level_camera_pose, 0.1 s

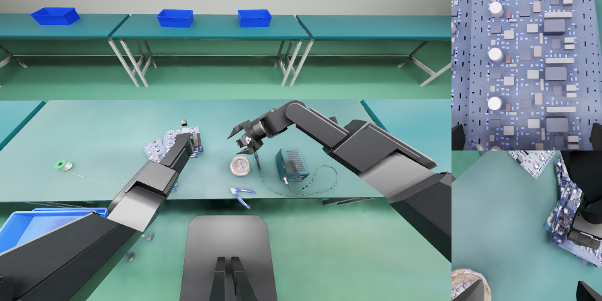R 36 428 272, -69 72 -4, -52 -46 72, 63. L -201 634 423, -13 85 51, 98 2 21, 85. Base. Camera 702, 1 87 50, 100 -1 0
R509607318431572496448454572063 L450659356487585551598502521085 B500500500

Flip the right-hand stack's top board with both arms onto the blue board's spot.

R509607318431572496448454572064 L450659356488585551598501522086
